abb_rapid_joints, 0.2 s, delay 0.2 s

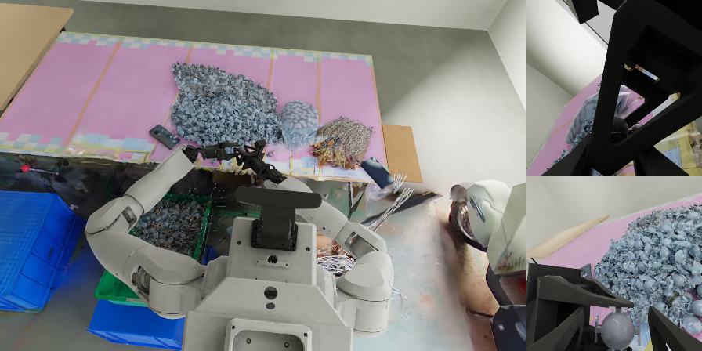R joints -36 -24 61 95 -69 -1 -14, 640 157 137, 71 70 -6, 61 -66 -44, 54. L joints 41 53 -57 -83 24 -42 33, 641 162 131, 25 -96 -6, -69 -14 -71, 31. Camera -165 14 1214, 54 3 -84, 9 -100 2
T_ROB_R: MoveAbsJ [-36.2,-23.6,60.9,94.8,-68.6,-1.3,-13.6], vmax, fine, tool0;
T_ROB_R: g_MoveTo 53.9;
T_ROB_L: MoveAbsJ [40.6,53.4,-57.0,-82.6,23.8,-41.9,33.4], vmax, fine, tool0;
T_ROB_L: g_MoveTo 30.7;

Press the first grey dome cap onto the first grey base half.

T_ROB_R: MoveAbsJ [-36.0,-24.1,60.7,95.5,-68.8,-1.3,-13.7], vmax, fine, tool0;
T_ROB_R: g_MoveTo 55.0;
T_ROB_L: MoveAbsJ [40.4,53.4,-57.0,-82.0,23.8,-42.2,33.1], vmax, fine, tool0;
T_ROB_L: g_MoveTo 0.0;
